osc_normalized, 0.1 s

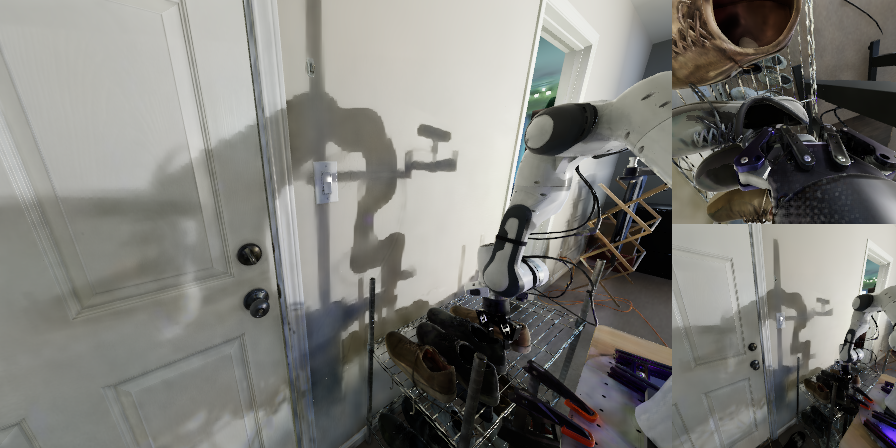R 317 -234 -133, -21 6 -98, -93 28 22, 46. Camera 142 553 476, 79 -55 -26, -57 -82 -4

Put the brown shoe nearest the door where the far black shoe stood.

[0.039, 0.120, 0.064, 0.000, 0.000, 0.009, -0.05]
